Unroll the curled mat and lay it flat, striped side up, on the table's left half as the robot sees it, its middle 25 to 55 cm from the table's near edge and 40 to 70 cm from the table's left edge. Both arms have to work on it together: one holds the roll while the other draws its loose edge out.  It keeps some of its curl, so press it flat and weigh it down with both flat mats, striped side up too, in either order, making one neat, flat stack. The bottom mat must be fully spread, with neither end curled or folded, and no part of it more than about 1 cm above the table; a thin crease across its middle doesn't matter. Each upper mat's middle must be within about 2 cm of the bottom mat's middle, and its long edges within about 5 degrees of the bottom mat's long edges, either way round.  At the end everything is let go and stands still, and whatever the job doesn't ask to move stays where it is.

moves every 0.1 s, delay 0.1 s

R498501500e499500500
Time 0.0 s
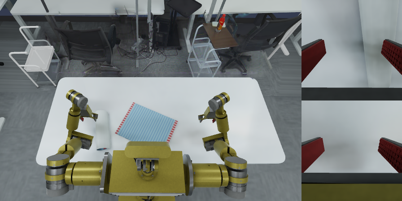C560 R604810378500600500600500499085e616780334 L390811378501600498600499499085e378781335

R491499503501501500500e498499502 L498498502
R484501504501503500500e496500502 L498498502
R476504504501504500500e493500502 L499499502
R469506503501505500500e491501502
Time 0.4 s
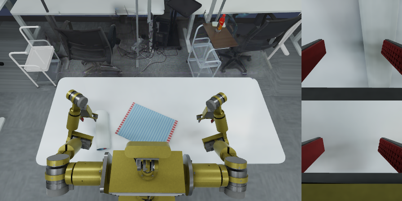C560 R599812379502600500600498494085e614781334 L390811378501600498600499499085e378781335

R463507501501506499500e490501503
R458509499501507499500e488501503
R454510496501507500500e487502502
R452511492501507500500e485502502
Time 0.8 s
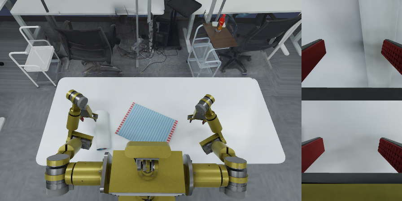C560 R582817378503600500598497482085e610782335 L390811378501600498600499499085e378781335

R450511488501507501500e485502501
R449511484501507501500e485502501
R451511481501507501500e484502501
R454510479500507501500e484502501
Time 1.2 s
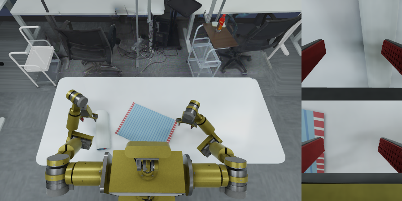C560 R562823371503600501595497470085e603783335 L390810378501600498600499499085e378781335

R458509478500506501500e485501501
R462508478500505501500e487501500
R467507480500505502500e489501500
R474505483500504502500e491501500
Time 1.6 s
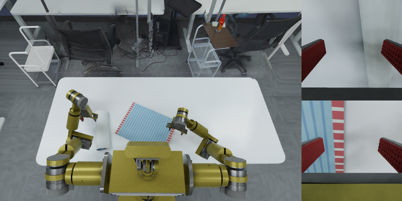C560 R546827362502600500592498461085e598784335 L390810378501600498600499499085e378781335

R482503487500503501500e493500500
R488500493e495499501
R494498498e498499502
R498497501
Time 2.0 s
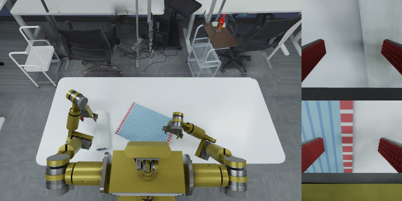C560 R541829358502600500591498458085e596784335 L390810378501600498600499499085e378781335

R499497502
R499498502
R499498501
R498497501
R499498501
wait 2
R499501501500500500460
R499502501500500500460
R500501500500500500460
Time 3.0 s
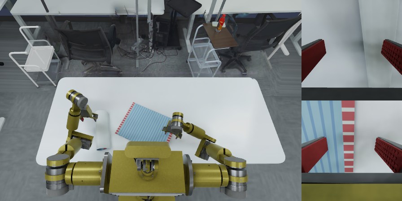C560 R540829358501600499591499458057e595785334 L390810378501600498600499499085e378781335

R500502500500500500471e492508491
R500502501500500500490e490509489
R498502499
R499502500
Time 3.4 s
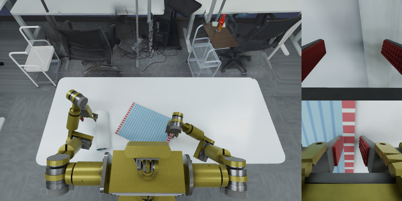C560 R540830358501600500591499458028e593786333 L390810378501600498600499499085e378781335

R499502500
R500502500
R500502500e495506493
R500502500e493506492
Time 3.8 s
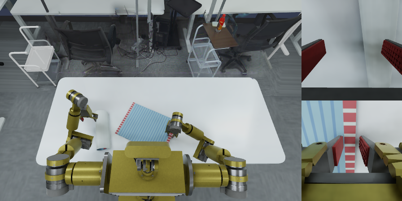C560 R540830359501600500591499458028e593787332 L390810378501600498600499499085e378781335

R498502499
R500503500
R500503500
hold
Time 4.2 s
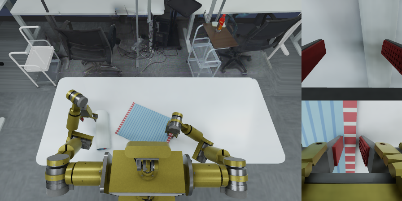C560 R540831358501600500591499458028e591788330 L390810378501600498600499499085e378781335

R500501500
R500502500e496504494
R500502500e496505493
R499502499
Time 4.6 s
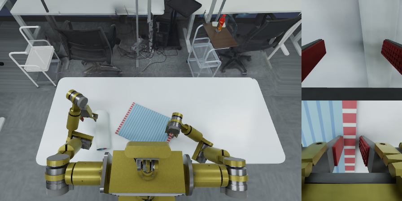C560 R540832359501600500591499458028e591789329 L390810378501600498600499499085e378781335

R500502499
hold
R500500500
hold
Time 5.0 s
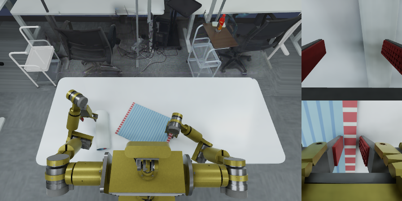C560 R540832359501600500591499458028e590789328 L390810378501600498600499499085e378781335

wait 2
R500500500500500500472
R500500500500500500472
R500501500500500500483
R500500500500500500492
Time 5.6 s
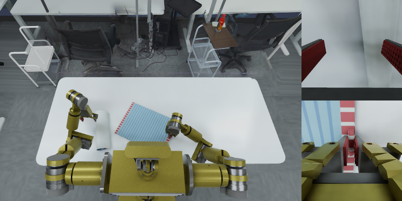C560 R539832359501600500591499458009e590789329 L390810378501600498600499499085e378781335

R500500499500500500492
R500500500500500500492
R500485500
R500470500
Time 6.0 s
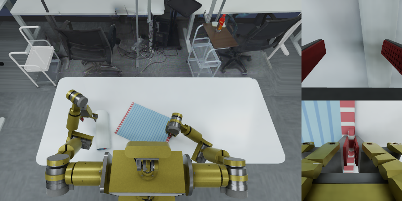C560 R541831358502600499591498458009e589789329 L390810378501600498600499499085e378781335

R499479501
R498494501
hold
hold
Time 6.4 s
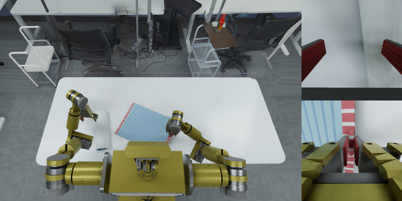C560 R540825358501600500591499458009e587787331 L390810378501600498600499499085e378781335

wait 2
R506500501500499500492 L501500498500505500500
R512500503500498500492 L501501496499510499500
R514500504500497500492 L500502495499511499500
R510500503 L499501497499507500500
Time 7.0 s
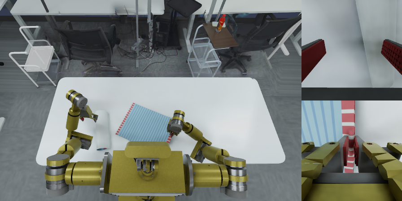C560 R543825359500600499592499461009e590787331 L390811377502600498599498488085e376781335

R510500503500498500492e514497505 L499501498499505500500e486497498
R512500503500497500492e517497505 L500501498500505499500e484497498
R515500505 L498501497500505500500
R514500504500498500492 L500501497500506500500
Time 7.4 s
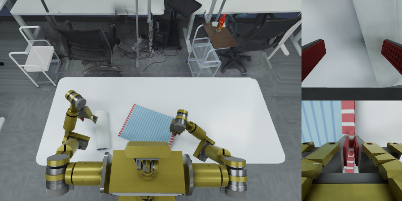C560 R548825360501600499593499464009e596786332 L390811376502600497598497481085e372780334

R515500504500497500492 L500501498499506500500
R515500504500497500492 L500501498499505499500e485495499
R511500503 L500500498500504499500e483494498
R511500503500498500492 L498500498500504500500
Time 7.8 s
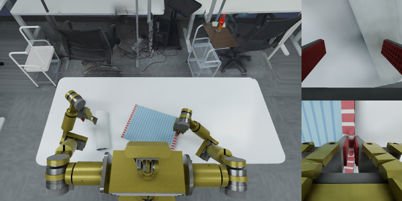C560 R553825361500600499595499467009e601786332 L390811375503600496596496472085e369779333

R513500504500497500492 L499500498500505500500
R514500504501497499492 L500501498499505500500
R514500504501497500492 L500501498499504500500e486494499
R514500504 L500501498500504500500e483492498
